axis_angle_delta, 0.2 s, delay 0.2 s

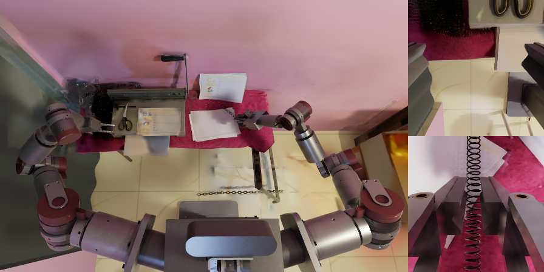R 501 -131 60, 40 38 -83, 72 -70 3, 12. L 389 480 173, 18 0 -98, 0 -100 0, 81. Camera 21 52 1181, 33 -1 -94, 0 -100 1

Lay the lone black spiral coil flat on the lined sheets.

right position: -0.5 7.5 0.6; rotation: -0.01 -0.01 1.00 32.0; gripper: 0.0
left position: 0.0 0.0 0.0; gripper: 8.2
